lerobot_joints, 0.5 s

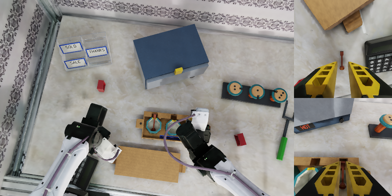R joints 46 100 54 -10 30 35, 342 -77 65, 70 -1 -71, 2 -100 3, 9. L joints -10 83 49 -57 1 111, 220 270 55, -2 0 -100, -87 49 2, 21. Camera 188 83 946, 24 3 -97, 13 -99 0
{"right_j1.pos": 45.9, "right_j2.pos": 100.0, "right_j3.pos": 54.1, "right_j4.pos": -9.8, "right_j5.pos": 29.7, "right_j6.pos": 34.6, "right_grip.pos": 10, "left_j1.pos": -9.6, "left_j2.pos": 83.3, "left_j3.pos": 49.4, "left_j4.pos": -57.0, "left_j5.pos": 0.9, "left_j6.pos": 110.7, "left_grip.pos": 23}

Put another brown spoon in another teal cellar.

{"right_j1.pos": 45.4, "right_j2.pos": 101.3, "right_j3.pos": 55.7, "right_j4.pos": -11.2, "right_j5.pos": 30.0, "right_j6.pos": 35.2, "right_grip.pos": 0, "left_j1.pos": -9.6, "left_j2.pos": 83.3, "left_j3.pos": 49.4, "left_j4.pos": -57.0, "left_j5.pos": 0.9, "left_j6.pos": 110.7, "left_grip.pos": 23}
